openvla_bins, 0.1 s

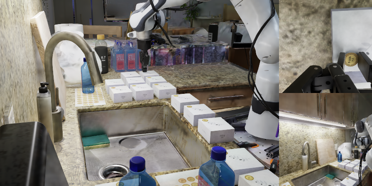R 26 -128 1625, 2 95 32, 21 31 -92, 18. Camera 459, 0 -95 -32

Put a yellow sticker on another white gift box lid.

128 128 128 128 128 128 25
